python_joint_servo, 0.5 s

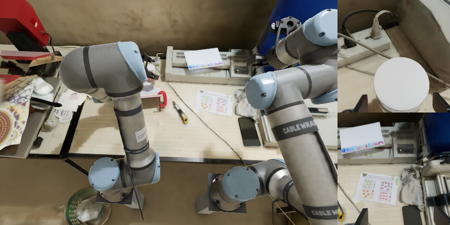R joints -72 -53 -113 -77 81 17, 374 -309 420, 48 -1 -88, -1 -100 0, 88. L joints -75 -118 -125 7 66 31, 639 164 52, 60 -27 -76, -41 -91 0, 88. Camera -157 1 948, 51 3 -86, 7 -100 0
right.servo_j([-1.251, -0.932, -1.966, -1.342, 1.420, 0.288])
right.gripper.move(0.088)
left.servo_j([-1.316, -2.060, -2.182, 0.120, 1.151, 0.535])
left.gripper.move(0.088)

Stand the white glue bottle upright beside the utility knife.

left.servo_j([-1.317, -2.076, -2.176, 0.138, 1.149, 0.533])
left.gripper.move(0.020)
